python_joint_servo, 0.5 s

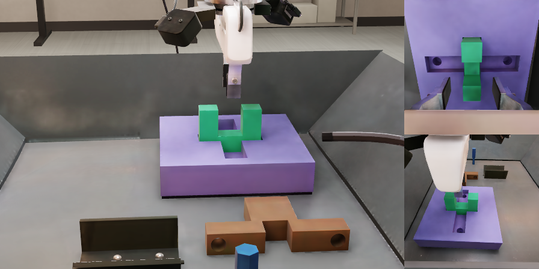R joints -13 13 -13 -133 6 146 18, 472 -228 140, 0 1 -100, -3 -100 -1, 55. Camera 599 707 403, -8 -94 -34, -100 9 0
arm.servo_j([-0.218, 0.235, -0.227, -2.319, 0.107, 2.550, 0.308])
arm.gripper.move(0.055)

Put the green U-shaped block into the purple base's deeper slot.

arm.servo_j([-0.213, 0.243, -0.232, -2.319, 0.101, 2.556, 0.316])
